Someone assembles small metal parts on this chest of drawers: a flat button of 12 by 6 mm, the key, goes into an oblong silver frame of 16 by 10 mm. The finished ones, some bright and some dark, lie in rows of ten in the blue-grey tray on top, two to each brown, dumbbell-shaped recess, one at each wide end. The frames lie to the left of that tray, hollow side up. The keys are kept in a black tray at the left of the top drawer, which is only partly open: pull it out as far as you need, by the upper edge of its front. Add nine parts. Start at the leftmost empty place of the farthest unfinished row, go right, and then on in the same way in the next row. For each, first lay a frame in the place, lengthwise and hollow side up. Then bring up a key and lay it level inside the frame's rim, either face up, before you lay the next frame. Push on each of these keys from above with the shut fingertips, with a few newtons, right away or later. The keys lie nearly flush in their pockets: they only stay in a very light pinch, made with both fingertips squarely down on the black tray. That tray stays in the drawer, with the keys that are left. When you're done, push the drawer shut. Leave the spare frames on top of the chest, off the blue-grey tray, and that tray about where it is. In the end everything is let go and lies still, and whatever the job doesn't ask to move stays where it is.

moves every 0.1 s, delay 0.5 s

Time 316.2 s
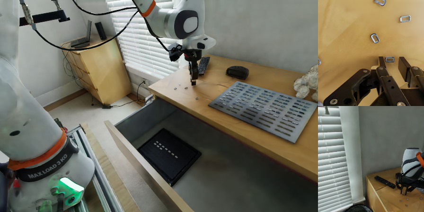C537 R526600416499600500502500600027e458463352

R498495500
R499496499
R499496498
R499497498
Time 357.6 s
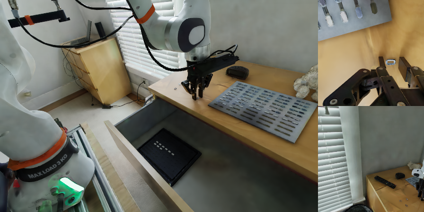C537 R525601387499600500410499457027e461456331

R499497499
R499497499
R499497498
R499498498
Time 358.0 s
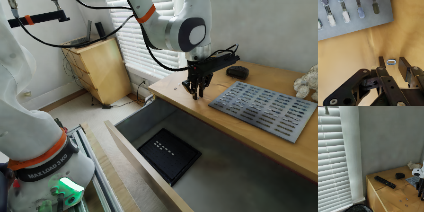C537 R525600387499600500411499455027e461456330

R498498498
R498499498
R498500499
hold
hold
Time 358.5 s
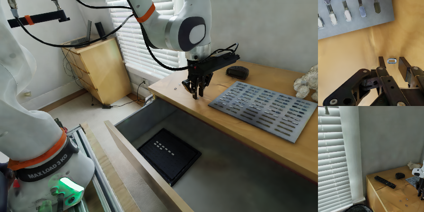C537 R526600387500600500411500455027e461456330

hold
hold
R500502500
R499504500
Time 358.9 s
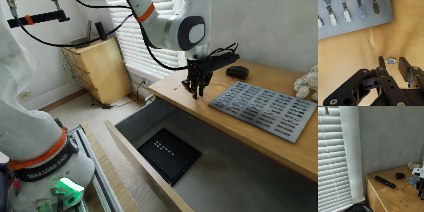C537 R525599387500600500411500455027e461455330

R499505500
R500506500
R501506501
R502507501
R502507502
R502508502
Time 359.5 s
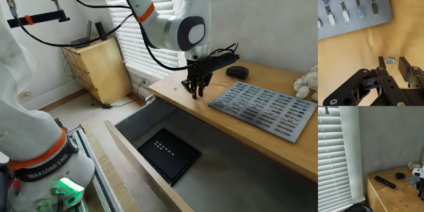C537 R525600387499600500411499455027e461455330

R502507502
R503507502
R503507502
R503507502
R503506503
R504505503
R504503504
R504502504
R504501503
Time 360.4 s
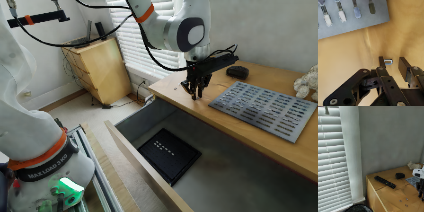C537 R524600386499600500411499455027e461455330

R503501502
R502501501
hold
hold
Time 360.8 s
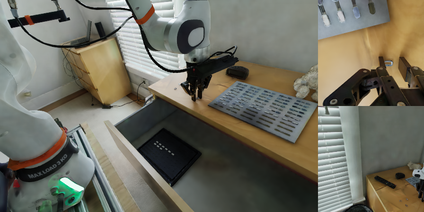C537 R524601386499600500411499455027e461456330

hold
R500501500500500500480
R500501500500500500480
R499501499500500500483
